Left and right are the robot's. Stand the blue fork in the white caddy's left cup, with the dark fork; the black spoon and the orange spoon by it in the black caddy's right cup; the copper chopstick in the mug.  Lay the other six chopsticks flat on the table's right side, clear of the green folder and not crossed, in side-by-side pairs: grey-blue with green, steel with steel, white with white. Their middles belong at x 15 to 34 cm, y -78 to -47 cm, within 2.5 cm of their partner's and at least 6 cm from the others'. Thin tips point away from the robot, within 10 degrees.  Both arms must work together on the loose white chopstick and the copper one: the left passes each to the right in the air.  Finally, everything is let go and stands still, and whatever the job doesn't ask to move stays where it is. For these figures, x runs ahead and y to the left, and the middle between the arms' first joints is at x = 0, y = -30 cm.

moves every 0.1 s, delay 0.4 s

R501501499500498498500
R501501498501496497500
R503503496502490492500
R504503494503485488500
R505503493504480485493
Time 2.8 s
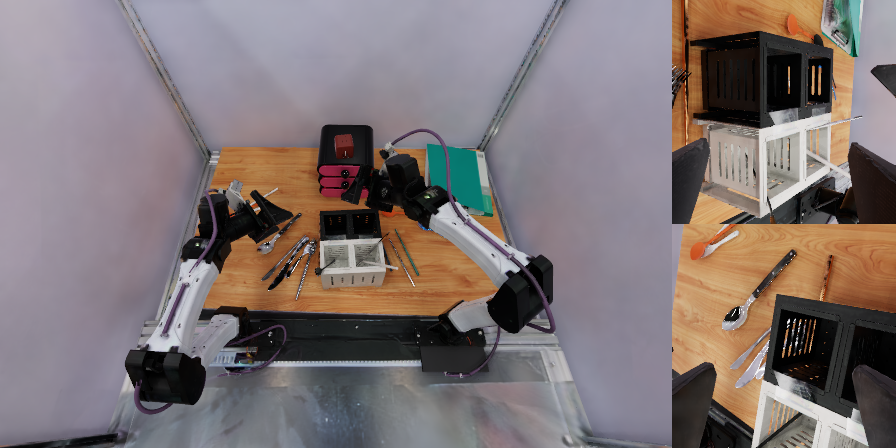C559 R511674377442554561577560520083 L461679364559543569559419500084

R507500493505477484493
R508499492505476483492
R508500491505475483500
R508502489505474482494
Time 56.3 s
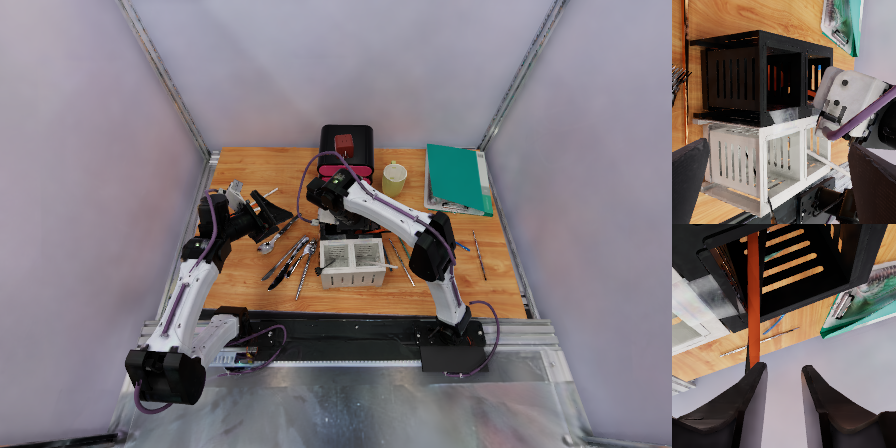C559 R526692369533590529508467594020 L461679364559543569559419501084

R520503517499502506500
R520504518500502507500
R520507517500502508500
R524509520499503509500
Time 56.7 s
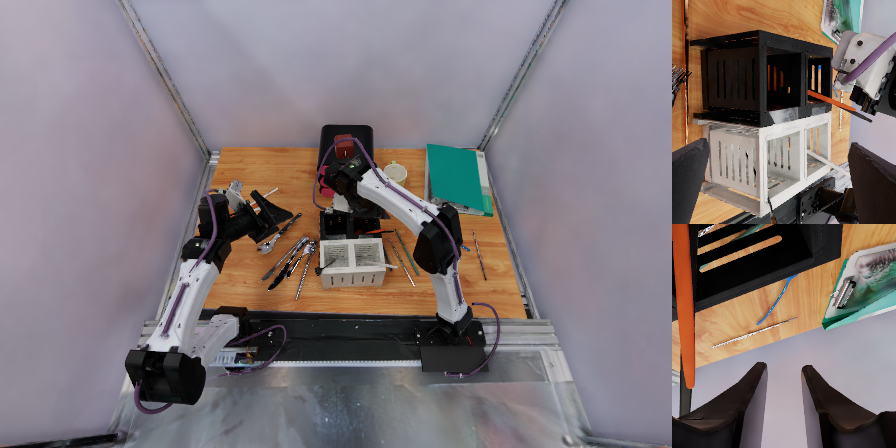C559 R535692376536590524513470595020 L461679364559543569559419501084

R530513516499506511500
R531517512500508512500
R527521505499507512500
R523521502500508513506
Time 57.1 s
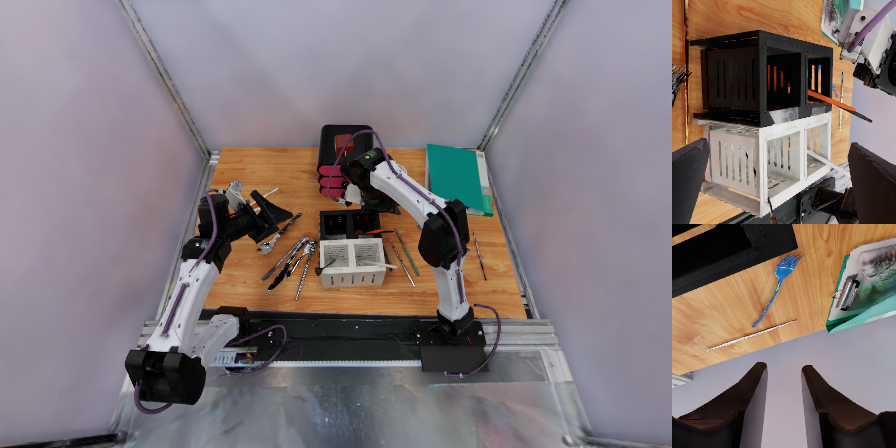C559 R546696383535592518519474595020 L461679364559543569559419501084

R521521502501508514506
R522522501502509514500
R513514502503506512500
R513514503503507512500
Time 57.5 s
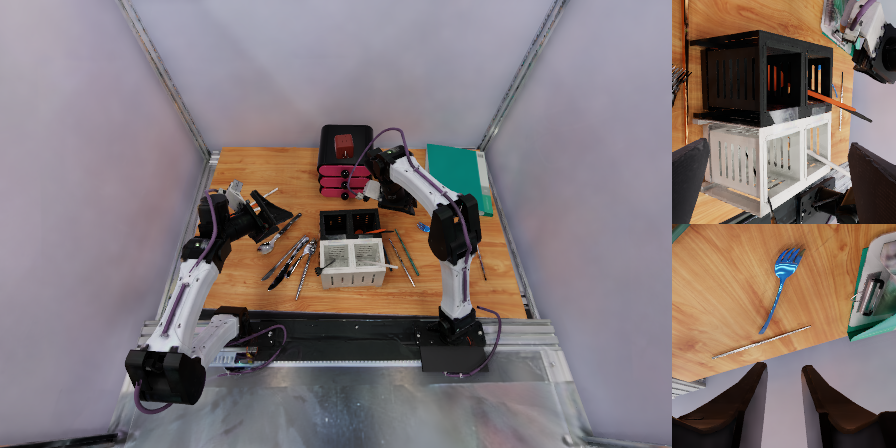C559 R559704386532594509531481593021 L461679364559543569559419501084

R514516503503507512500
R520521501502509513500
R516515501502507510500
R511513503503506510505
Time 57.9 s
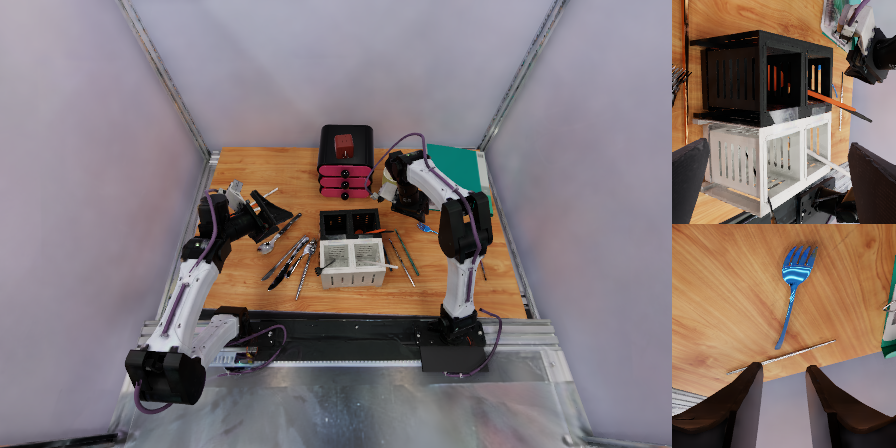C559 R569712385526597502543487590025 L461679364559543569559419501084

R504513505503505510505
R503516502502505510500
R505516502501505509500
R504516501501504508500
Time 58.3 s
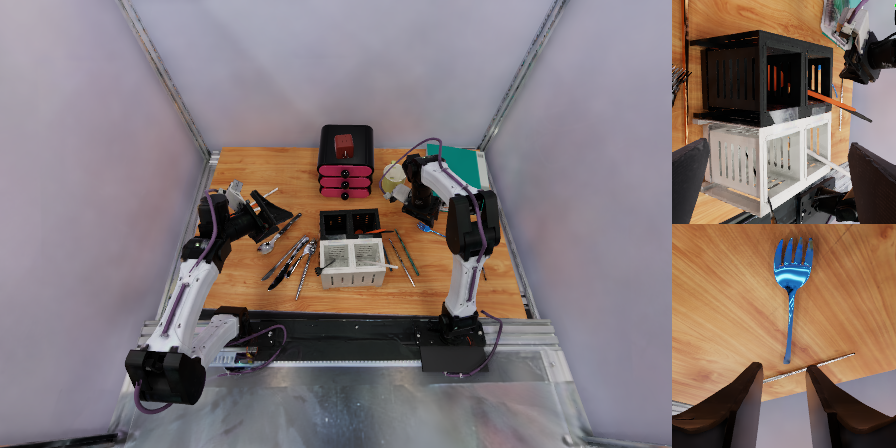C559 R577719384520598497552492585025 L461679364559543569559419501084

R501515501500503507500
R497516501500502506500
R496516501499501506500
R496516500499502505500
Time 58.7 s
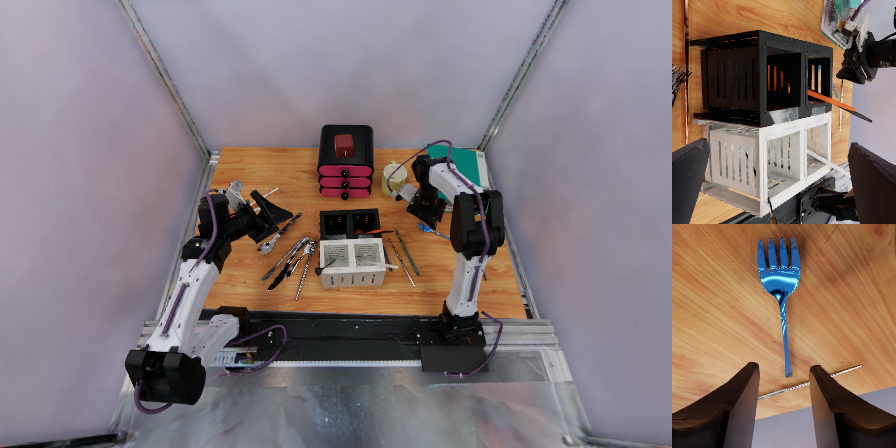C559 R581722384514599497558495581030 L461679364559543569559419501084

R496516500499502505500
R496515499499502505500
R495512499500501505500
R495509499500501505500
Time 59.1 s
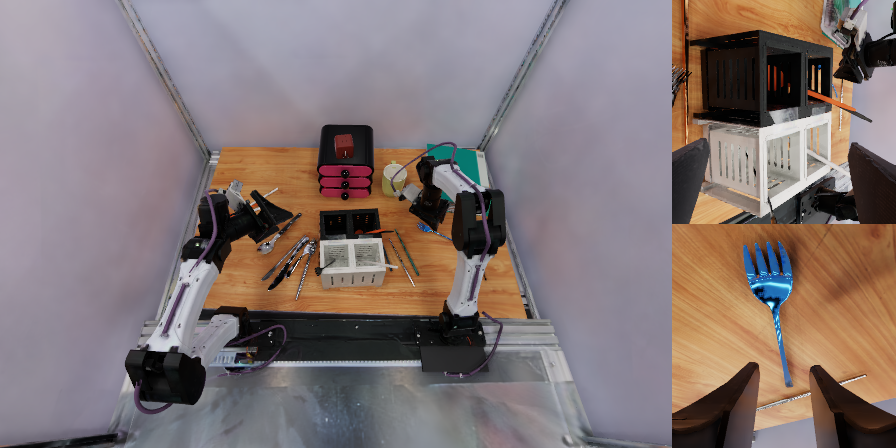C559 R582725385511599496561496579030 L461679364559543569559419501084

R494506500500501504500
R494505500501501504500
R494505500501500504500
R494505500500500504500
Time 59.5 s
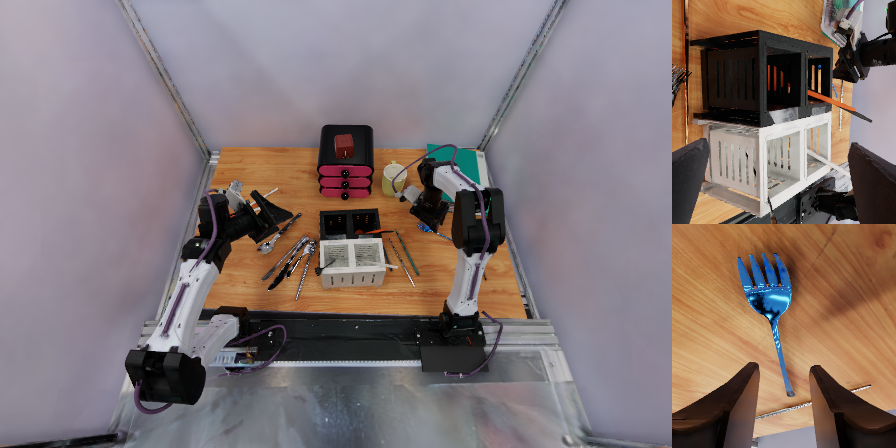C559 R583728384510599495562498579030 L461679364559543569559419501084

R495504500
R496502501
R498501501
hold
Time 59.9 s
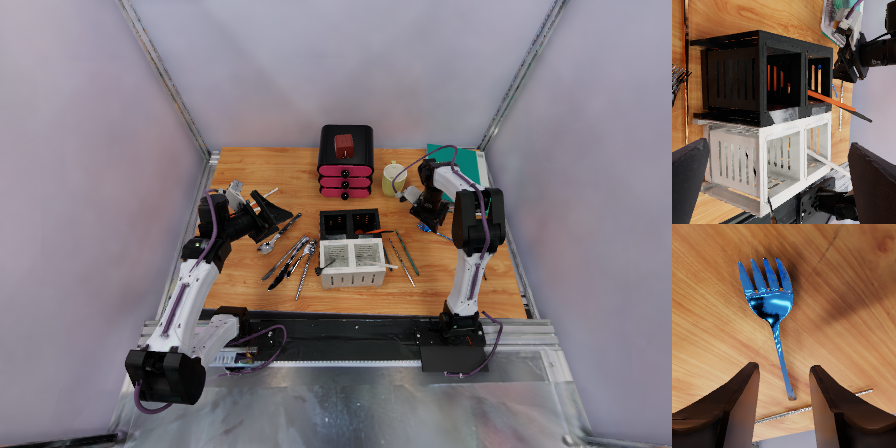C559 R583729384508600495562499578030 L461679364559543569559419501084

hold
hold
hold
hold
